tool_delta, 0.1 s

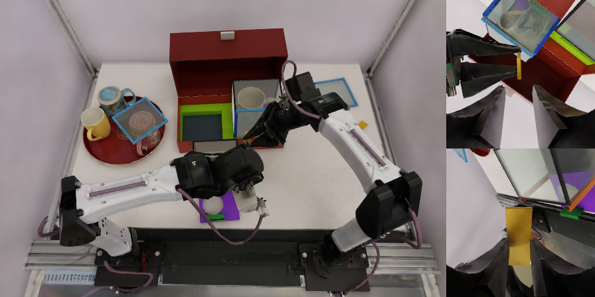R 69 738 442, -69 71 16, 61 68 -40, 25. L 40 707 389, 40 70 59, -79 59 -17, 33. Camera 981, -1 87 49, 100 1 0

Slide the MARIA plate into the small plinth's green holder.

R500500500500500500475 L504498516502502500501
